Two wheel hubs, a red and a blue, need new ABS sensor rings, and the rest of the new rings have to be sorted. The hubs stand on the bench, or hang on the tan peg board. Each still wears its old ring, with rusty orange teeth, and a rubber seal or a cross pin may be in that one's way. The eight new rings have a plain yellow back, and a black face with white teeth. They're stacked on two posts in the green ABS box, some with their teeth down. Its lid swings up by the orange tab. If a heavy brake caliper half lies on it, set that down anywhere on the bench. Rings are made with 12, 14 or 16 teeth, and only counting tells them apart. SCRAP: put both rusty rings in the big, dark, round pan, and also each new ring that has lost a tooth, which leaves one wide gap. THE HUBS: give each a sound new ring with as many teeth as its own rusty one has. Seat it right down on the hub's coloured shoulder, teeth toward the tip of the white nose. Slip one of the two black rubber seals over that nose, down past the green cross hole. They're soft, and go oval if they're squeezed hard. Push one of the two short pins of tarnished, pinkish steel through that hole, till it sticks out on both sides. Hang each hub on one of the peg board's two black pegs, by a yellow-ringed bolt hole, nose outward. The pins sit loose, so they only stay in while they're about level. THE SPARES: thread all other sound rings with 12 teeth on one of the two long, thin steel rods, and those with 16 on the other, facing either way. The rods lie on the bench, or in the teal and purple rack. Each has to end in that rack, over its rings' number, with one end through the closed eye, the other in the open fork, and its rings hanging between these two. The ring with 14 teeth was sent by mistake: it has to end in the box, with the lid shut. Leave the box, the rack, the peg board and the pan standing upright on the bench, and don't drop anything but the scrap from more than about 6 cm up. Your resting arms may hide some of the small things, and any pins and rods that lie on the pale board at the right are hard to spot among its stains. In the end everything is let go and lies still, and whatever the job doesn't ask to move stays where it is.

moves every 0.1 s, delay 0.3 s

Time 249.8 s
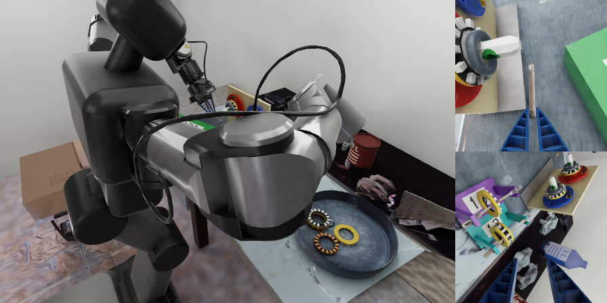C538 R545608414499566575497425566033e510552307 L488646504555574461423526442008e396562515

R500509494500514507500 L501492505504498494493
R500509495500514507500 L501491505504498493493
R499509494500514508496 L502495502502499497493
R499508495500514508500 L502499498
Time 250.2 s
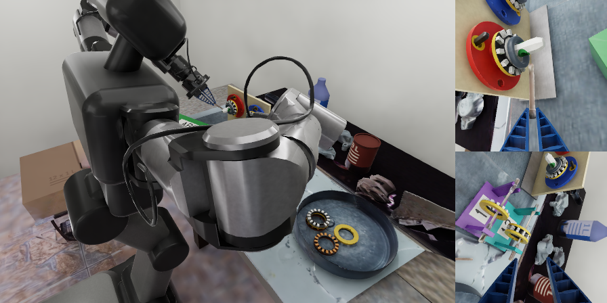C538 R545614411510568573530428563033e506551303 L488638509572565476435552445008e385556510

R500509495499514507500 L504499496
R500509495499514507500 L505498496
R499510495500514507500 L504498497
R499510495500513507500 L502498499
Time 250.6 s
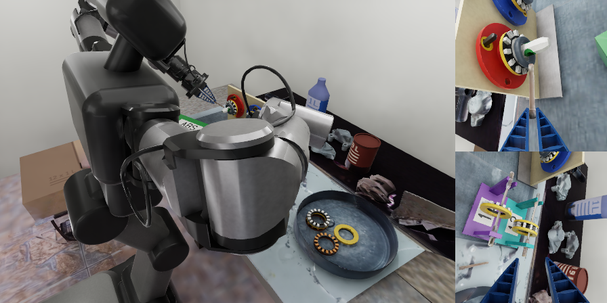C538 R545617409518570569552434554030e504551303 L488637510575562478438556445008e383555509

R498510495500513508500 L502499499
R499511495499514508500 L502499499
R498512495499514507500 L501499499
R498512496500513507500 L501499500
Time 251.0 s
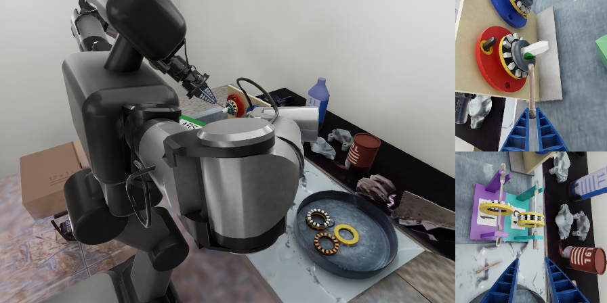C538 R546621407524572565569440541030e505551303 L489637509575562478438556445008e383555509

R498513495500513508500
R499514495499514508500
R498520493499520511495
R498526491499526515495
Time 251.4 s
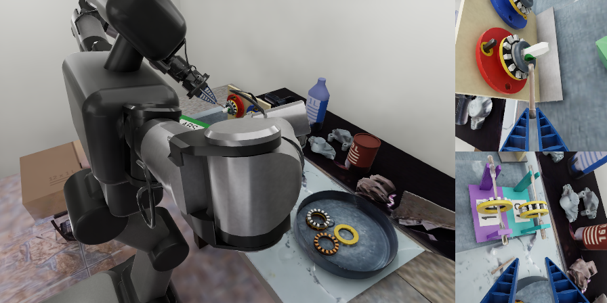C538 R546626404529575559583449524030e507551304 L489637509575562478438556445008e384555509

R497529490499527516500
R498529491499527515500
R498529490499528515500
R498529490499528516500
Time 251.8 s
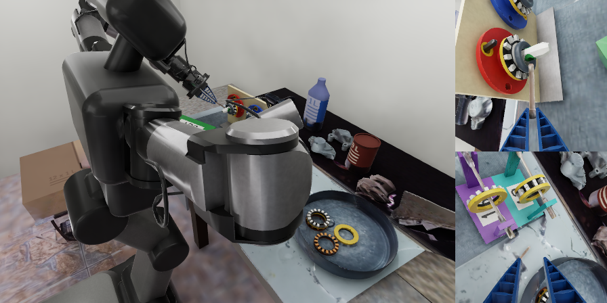C538 R546634401533582548594466494026e512554307 L489637509575562478438556445008e384555509

R499529490499528516500
R499529490499528516500
R499523492499521512500
R500516494499515508500e506512505
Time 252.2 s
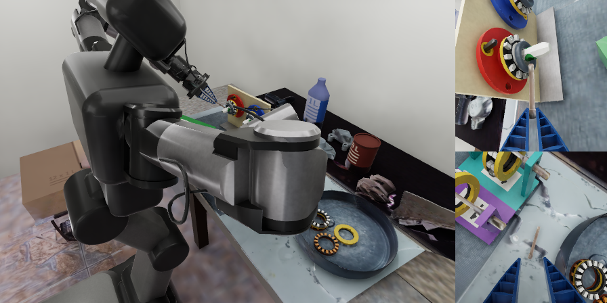C538 R545646397530589534588487454026e519558313 L489637509575562478438556445008e384556509

R500508496500508504500e503509501
R499504499
hold
hold
